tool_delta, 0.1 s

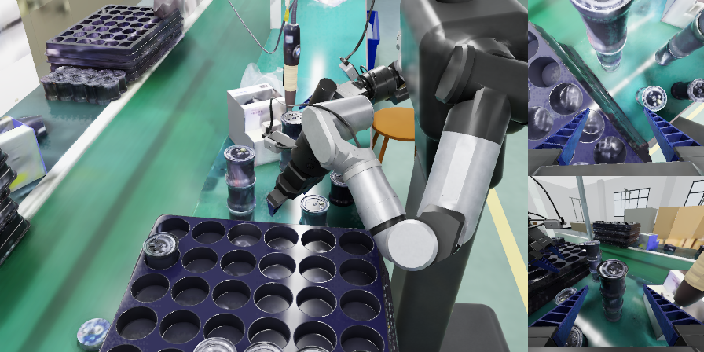R 121 630 1178, -90 17 -40, -41 -1 91, 103. L 51 691 892, -30 89 34, 71 -3 70, 103. Camera 838, 0 57 82, 100 0 0

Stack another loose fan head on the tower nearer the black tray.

R517523440500501501501 L490555528496493510500
